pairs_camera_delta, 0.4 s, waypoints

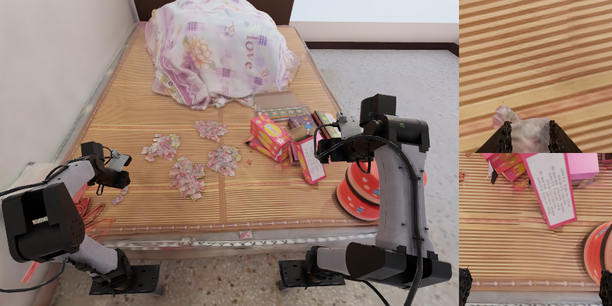R 321 6 631, -2 18 98, 100 -3 3, 94. L -425 115 831, 6 29 96, 98 17 -11, 27. Camera 801, 2 -62 -78

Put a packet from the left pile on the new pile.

R: position x=+0 y=+0 z=+0 rotation rx=+0.0 ry=-0.1 rz=+0.0 | L: position x=+0 y=+33 z=+4 rotation rx=+0.7 ry=+0.2 rz=-0.4 grip=-3
